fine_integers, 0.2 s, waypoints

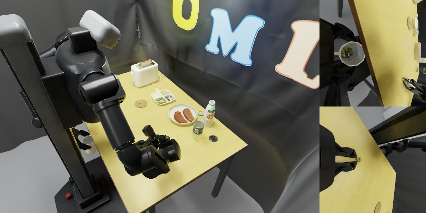R 146 -119 11, -42 73 -55, 87 50 0, 11. L -62 132 -85, 66 -24 -71, -34 -94 1, 80. Camera -121 -832 962, 41 64 -65, 85 -53 0
14634,-11893,1086,-11035,-19154,-6018,1138,-6159,13167,-8522,27437,-4756,11278,7991

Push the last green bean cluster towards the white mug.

13900,-10726,1188,-10938,-19123,-5978,1122,-6167,13175,-8521,27432,-4768,11284,3853
